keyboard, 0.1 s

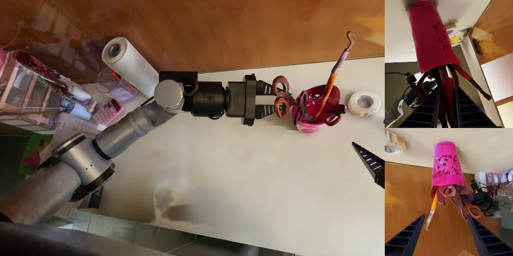R 183 516 128, -54 37 76, -83 -10 -54, 75. L 40 532 238, 93 35 -2, 15 -34 93, 26. Camera 703, -34 88 33, 93 36 0

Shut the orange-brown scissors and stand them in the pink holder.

L> f2 x26
